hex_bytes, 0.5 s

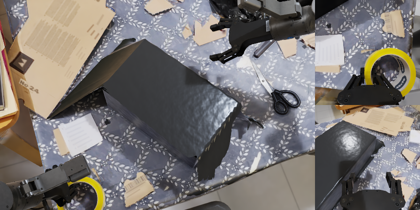R 136 803 430, -82 57 5, 7 1 100, 72. L -197 904 117, 39 88 27, 41 10 -91, 16. Camera 959, 0 95 32, 100 0 0

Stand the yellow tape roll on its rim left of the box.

8008008008008008000008DA77969FA989E5B36FFF
